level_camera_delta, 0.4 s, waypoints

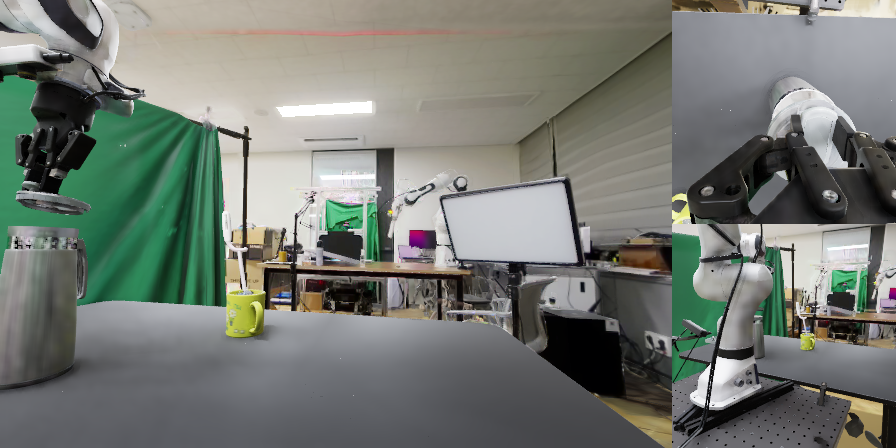R -469 -89 442, -4 99 -14, -98 -1 19, 32. Camera 206, 0 -8 100, 100 -1 0

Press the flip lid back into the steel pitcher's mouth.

R499500498500501499469
